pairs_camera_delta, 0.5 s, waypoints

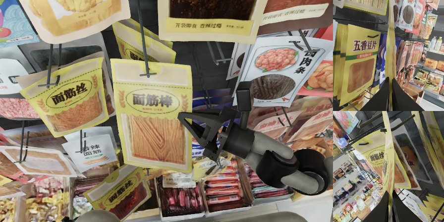R 34 10 561, -90 -39 20, 37 -42 83, 4. L -170 263 763, 71 -70 10, 63 56 -54, 3. Camera 1689, 0 -48 -87

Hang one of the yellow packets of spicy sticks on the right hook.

R: position x=+5 y=+26 z=-23 rotation rx=+0.0 ry=+0.1 rz=+0.0 grip=-4 | L: position x=+0 y=+0 z=+0 grip=-3
